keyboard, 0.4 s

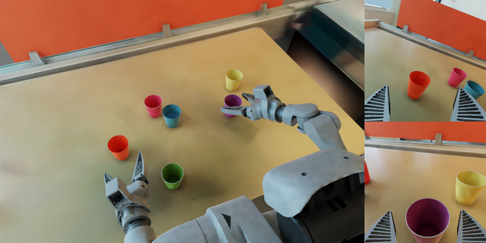R 216 820 712, -54 53 65, 77 1 63, 119. L -190 733 371, -32 37 87, 84 -31 44, 119. Camera 903, 0 80 60, 100 0 0

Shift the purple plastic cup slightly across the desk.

R> a5 f7 w6 L> x1
